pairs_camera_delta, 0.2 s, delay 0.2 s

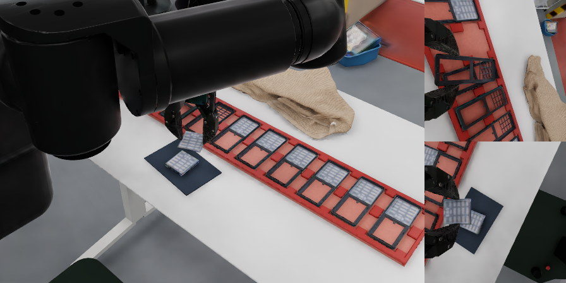R -41 -6 1028, 0 74 67, -96 -19 22, 47. L -175 -144 1225, 47 39 79, 50 62 -60, 54. Camera 763, 0 -74 -67

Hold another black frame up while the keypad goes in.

R: position x=+14 y=-7 z=-2 rotation rx=+0.2 ry=-7.2 rz=-6.6 grip=-5 | L: position x=+35 y=+12 z=-31 rotation rx=-2.5 ry=+9.1 rz=+14.8 grip=-14
